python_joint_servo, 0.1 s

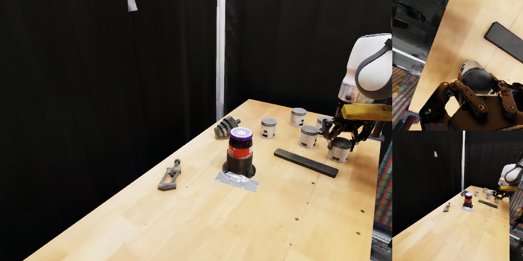R joints -18 15 -4 -143 5 158 36, 429 -183 43, 0 0 -100, 90 44 0, 58. Camera 412 612 475, 53 -69 -48, -80 -60 -3
arm.servo_j([-0.314, 0.257, -0.076, -2.497, 0.093, 2.765, 0.634])
arm.gripper.move(0.058)

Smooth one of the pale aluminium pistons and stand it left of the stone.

arm.servo_j([-0.289, 0.222, -0.087, -2.507, 0.087, 2.740, 0.709])
arm.gripper.move(0.017)
